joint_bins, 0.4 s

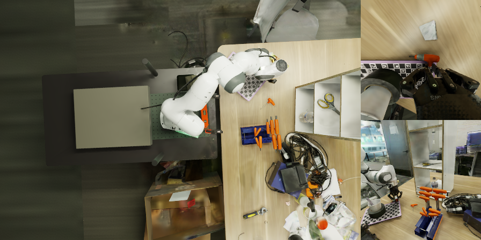R joints 52 52 -25 -106 33 148 136, 536 260 32, -4 -5 -100, 77 -64 0, 15. Camera 44 -2 1996, -4 -1 -100, 100 -1 -4

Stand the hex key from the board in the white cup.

136 115 118 122 126 120 129 0
